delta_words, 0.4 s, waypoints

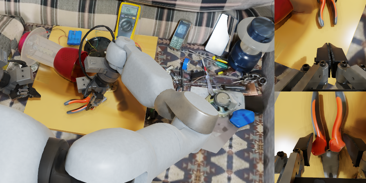R -186 1103 582, -47 88 -11, -23 1 97, 50. L -332 1001 555, 48 87 11, 22 0 -97, 4. Camera 1121, 0 87 50, 100 0 0

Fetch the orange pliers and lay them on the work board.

R down 8 near 1 tipaway 0 close 11 L right 0 close 1
